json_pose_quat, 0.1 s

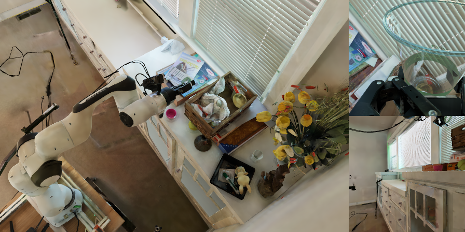R 754 -232 324, 96 -12 -25, 12 -64 75, 66. Camera 239 -595 1245, 34 29 -89, 66 -75 0
{"arm": {"position": [0.754, -0.232, 0.324], "rotation": [0.297, 0.733, 0.300, 0.534], "gripper": 0.066}}

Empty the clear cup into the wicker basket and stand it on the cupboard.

{"arm": {"position": [0.752, -0.197, 0.316], "rotation": [0.231, 0.758, 0.262, 0.551]}}
